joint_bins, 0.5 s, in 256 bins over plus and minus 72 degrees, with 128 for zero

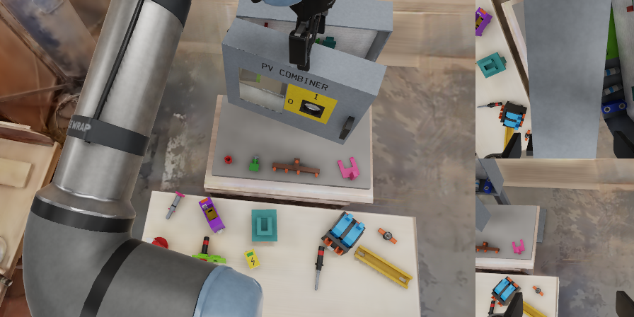R joints -73 -53 -112 -78 82 15, 368 -396 1329, 48 0 -88, 0 -100 1, 88. L joints -104 -126 -39 -106 80 -84, 657 -18 1255, -7 -16 -98, 94 -34 -1, 87. Camera 247 80 1769, 35 5 -94, 5 -100 -3

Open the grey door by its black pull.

128 128 128 128 128 128 255 128 130 119 135 128 129 254
